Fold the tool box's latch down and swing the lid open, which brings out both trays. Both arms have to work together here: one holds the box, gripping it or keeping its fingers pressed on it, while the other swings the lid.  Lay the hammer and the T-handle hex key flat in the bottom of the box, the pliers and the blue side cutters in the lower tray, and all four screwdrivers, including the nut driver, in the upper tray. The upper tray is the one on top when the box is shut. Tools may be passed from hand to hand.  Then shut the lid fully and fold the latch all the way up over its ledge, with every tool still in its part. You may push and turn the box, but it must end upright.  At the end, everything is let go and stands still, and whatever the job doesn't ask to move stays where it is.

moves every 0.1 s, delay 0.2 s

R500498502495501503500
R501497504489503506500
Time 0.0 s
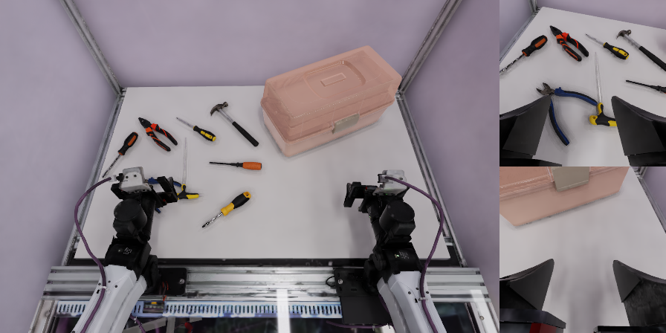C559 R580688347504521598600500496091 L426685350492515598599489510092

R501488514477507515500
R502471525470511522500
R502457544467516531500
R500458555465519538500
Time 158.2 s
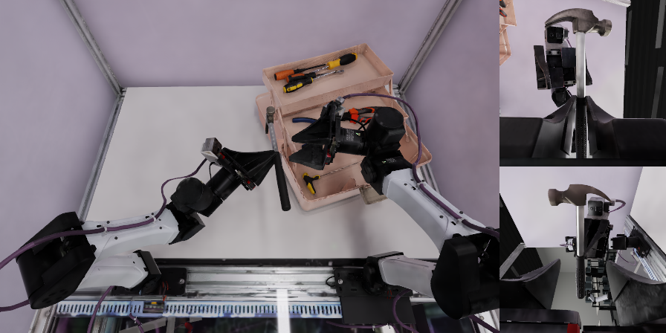C559 R518635344401501516500600497071 L510633338571474566466406498016

R477491507505502502500
R481491506505502502500
R483492506505502502500
R489492506505502502500
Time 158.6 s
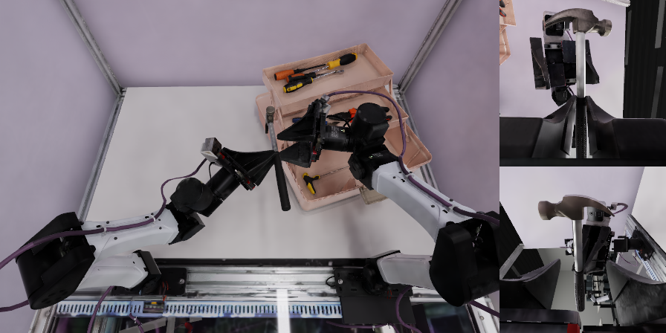C559 R511635345401501515501600497071 L510632338571473565466406498016

R495491504505502502500
R499491502505502502500
R500491501505501501500
R499491500505501501460
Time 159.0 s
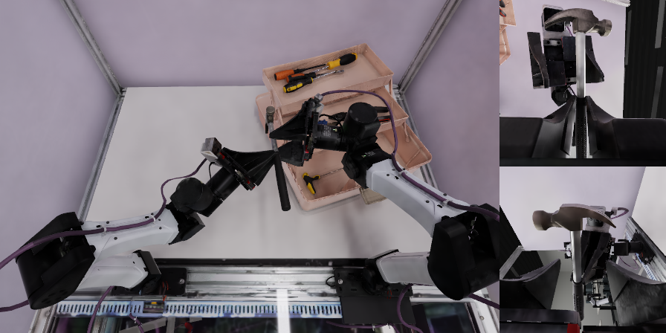C559 R508636346401501516501600497071 L510632338571473565466406498016

R500491500504500501460
R500493500504500501460
R500495499503500501466
R500497498503500501471
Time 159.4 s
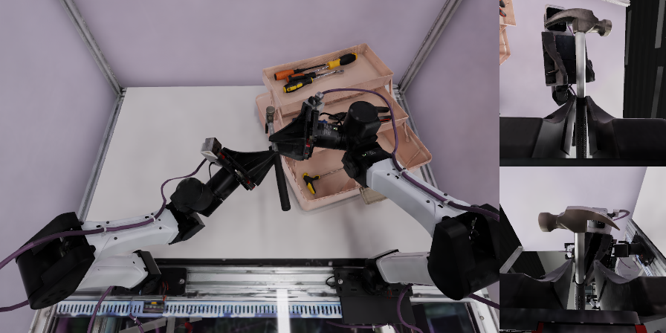C559 R508634347401500517500600498029 L510632338571473565466406498016

R500498498502500501486
R500499498502500500489
R500499498502500500489
R500500498502500500489
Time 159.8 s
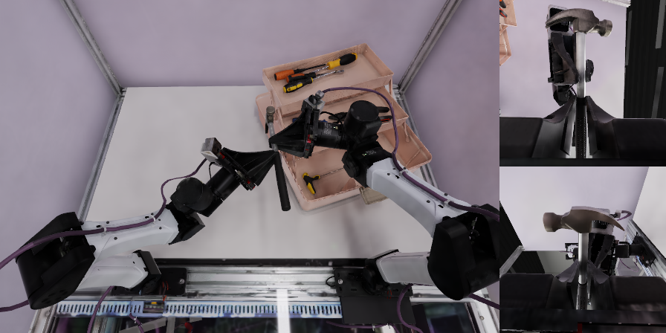C559 R508634347401500517500600499012 L510633338571474566467406498016

hold
hold
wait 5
R500502499
R500502499
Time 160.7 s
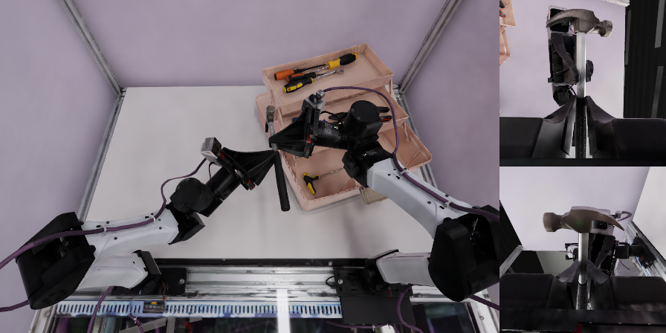C559 R508633347402499518499600501012 L510632338571473566466406497016

R500502499 L500501500500500500525
R500502499 L500501500500500500525
R500502499 L500501500500500500523
R501500501496500500490 L502508502498500503500
R501501501496500500490 L503509502498500503500
R501501501495500500490 L503509502498500503500
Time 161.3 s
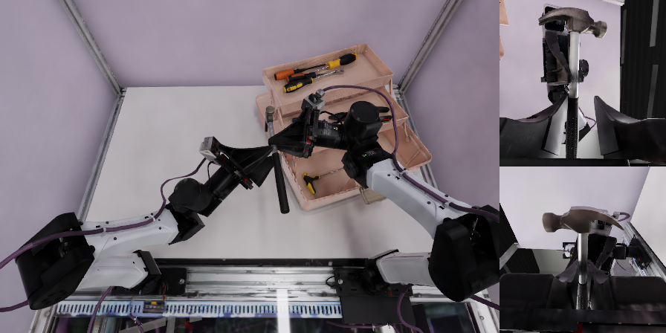C559 R508633347401499517500600505012 L510630338570470565463407497040

R501500501496500500490 L503509502499500503500
R511501500496500500490 L498511498498500503500
R520502498496500500490 L493513493498500503500
R532506505490505498490 L484517485498500503500
R541508513486510495490 L475519477
R547514529475520490490 L476518478
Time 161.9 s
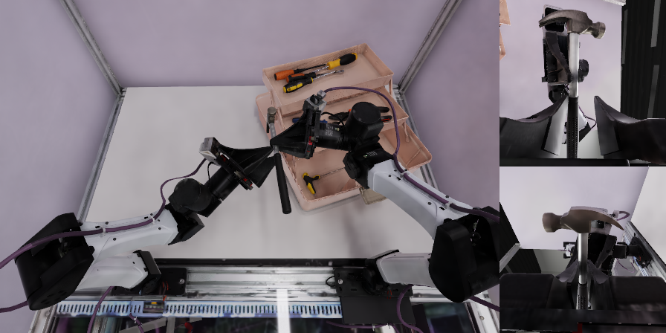C559 R510634346402500518500600502012 L509631337570471565464407497040

R550521538467528485490 L484522484498500504500
R556526542464535479490 L495525494497499507500
R562527543465540473490 L502529500496499509500
R571532534467541465490 L504528502496499509500
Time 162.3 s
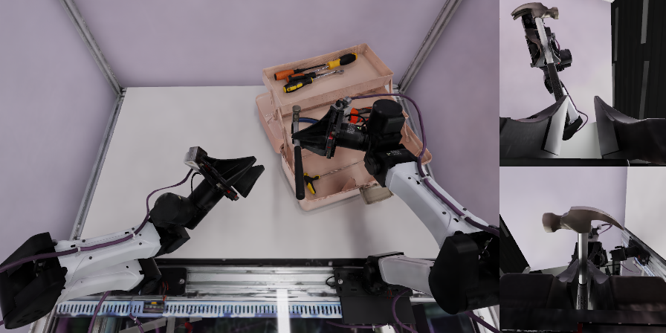C559 R526639357410517539508597475012 L500629330568465564458409495040

R578537526467539459490 L504527502496500509500
R589542520468536454490 L504527502496500509500
R598548517467533451490 L504527502496500509500
R605550513468528450490 L504524501497500508500
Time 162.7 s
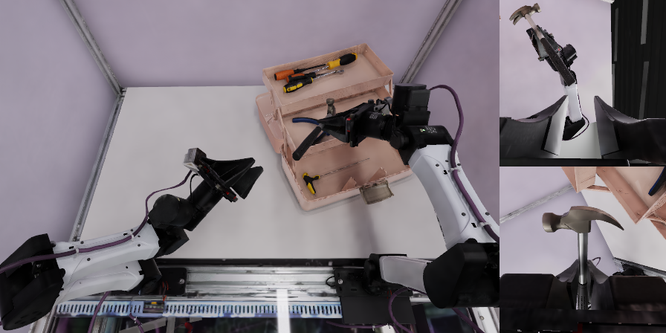C559 R547644368443555561521581446012 L500630330569466564459409495040

R607545509469524451490 L503516500498500506500
R606538507472519454490 L502508499500500503500
R605532506473516458490 L502502499
R593526504477512464490
